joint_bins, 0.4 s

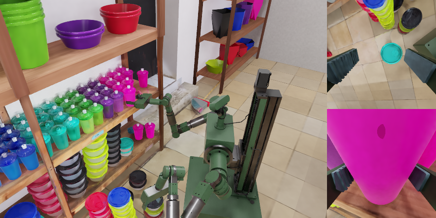R joints 151 -100 -93 -105 -21 85 3, 741 -277 534, 97 -18 -14, -18 -98 0, 76. L joints -145 -33 112 -143 -92 122 -27, 416 469 385, 28 -2 -96, -66 -73 -18, 86. Torso joints 182. Base. Head -33 28. Camera 212 1239 1535, 15 -81 -56, -98 -18 0

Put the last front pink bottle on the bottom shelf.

134 126 129 128 127 134 126 102 128 128 128 128 128 128 128 255 128 128 128 128 128 128
